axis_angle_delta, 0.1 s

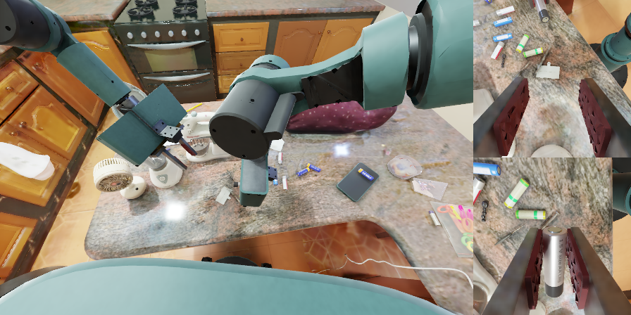R 381 -13 143, 0 0 -100, -100 -1 0, 14. L 405 139 210, -19 -55 -81, -94 33 0, 33. Base. Head 5 57. Camera 212 7 523, 55 4 -84, 9 -100 1

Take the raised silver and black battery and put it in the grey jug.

right position: 0.0 0.0 0.0; rotation: 0.83 0.48 0.28 0.1; gripper: 0.0
left position: -1.2 -3.8 -1.6; rotation: -0.69 0.19 0.70 15.8; gripper: 3.2
base: 0.0 0.0 0.0
head: 0.0 -0.1
